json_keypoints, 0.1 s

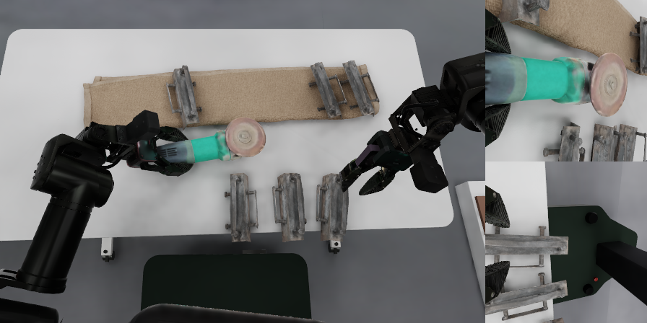R 332 -292 92, -38 31 -87, 11 95 29, 44. L 446 92 22, 15 -71 -69, -98 -20 0, 59. Camera 152 -2 858, 31 -5 -95, -1 -100 4
{"right": {"points": [377.2, -329.7, 197.0, 328.6, -323.0, 82.9, 335.6, -261.9, 101.6]}, "left": {"points": [428.3, 177.2, 105.4, 407.0, 84.4, 22.3, 484.7, 100.4, 22.3]}}

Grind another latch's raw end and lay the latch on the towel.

{"right": {"points": [371.4, -325.5, 184.5, 322.8, -319.0, 70.3, 329.8, -257.4, 89.2]}, "left": {"points": [428.3, 177.3, 105.5, 427.2, 88.6, 22.4, 464.2, 96.3, 22.4]}}
